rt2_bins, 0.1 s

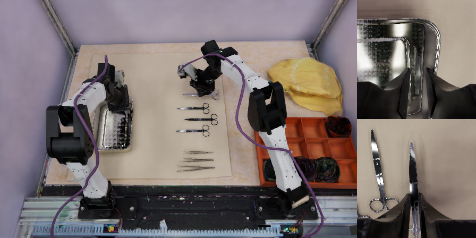R 463 -27 41, 1 54 -84, 100 -3 -1, 11. L 374 273 50, 35 -17 -92, 7 -98 21, 21. Camera -162 27 960, 48 3 -88, 1 -100 -3

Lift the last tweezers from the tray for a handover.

0 128 129 127 128 128 128 255 128 128 124 128 128 128 214
